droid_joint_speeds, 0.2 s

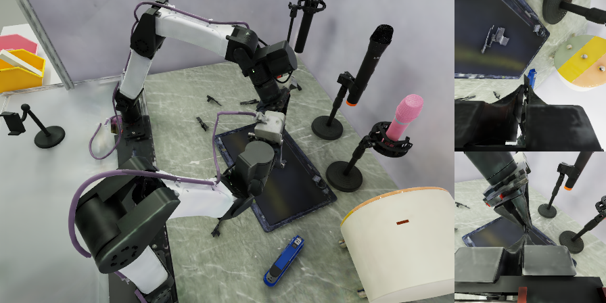R joints 23 89 38 46 -26 -10, 381 -70 184, 65 75 -7, 75 -64 14, 1. L joints -33 120 109 -45 10 -84, 413 -34 171, 38 -44 -81, 64 -52 57, 9. Camera 118 -482 741, 19 59 -79, 96 -29 1

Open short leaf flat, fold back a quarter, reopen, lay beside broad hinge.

[0.00, 0.00, 0.00, 0.01, -0.01, -0.01, 1.00, 0.00, 0.01, 0.01, 0.00, 0.00, 0.00, 1.00]
